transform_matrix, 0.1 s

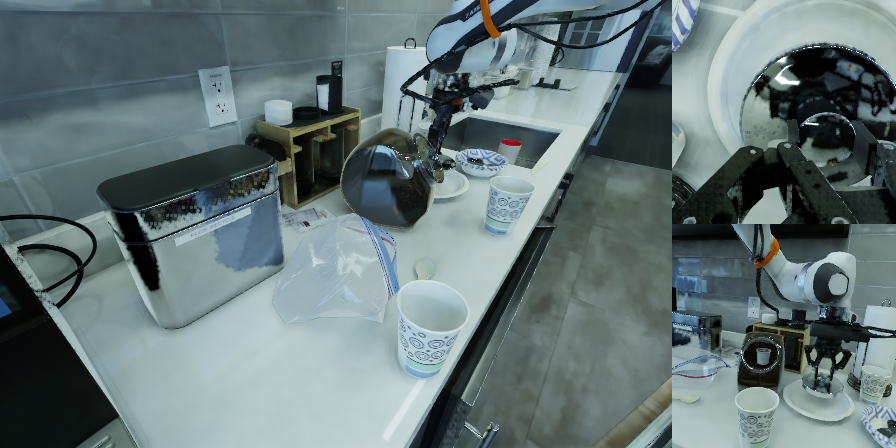R 714 -63 95, 5 2 -100, -55 83 -1, 43. Camera 82 568 413, 74 -39 -54, -46 -89 1
matrix: -0.833 -0.552 0.049 0.714 -0.552 0.834 0.017 -0.063 -0.050 -0.013 -0.999 0.095; gripper: 0.043

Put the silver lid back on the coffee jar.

matrix: -0.804 -0.572 0.165 0.656 -0.559 0.820 0.118 -0.097 -0.203 0.003 -0.979 0.161; gripper: 0.003
